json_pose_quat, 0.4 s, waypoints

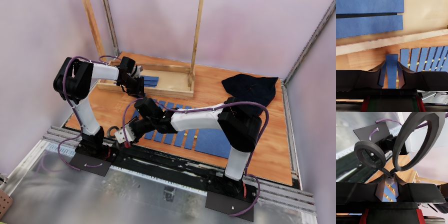R 60 171 132, -26 82 -51, 44 57 69, 26. L 354 222 44, 50 -26 -82, 0 -95 30, 35. Camera -325 -133 810, 61 18 -77, 28 -96 0
{"right": {"position": [0.060, 0.171, 0.132], "rotation": [0.224, -0.143, -0.857, -0.441], "gripper": 0.026}, "left": {"position": [0.354, 0.222, 0.044], "rotation": [0.149, 0.954, 0.040, 0.258], "gripper": 0.035}}

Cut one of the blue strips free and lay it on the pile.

{"right": {"position": [0.066, 0.173, 0.132], "rotation": [0.225, -0.140, -0.859, -0.437], "gripper": 0.000}, "left": {"gripper": 0.020}}
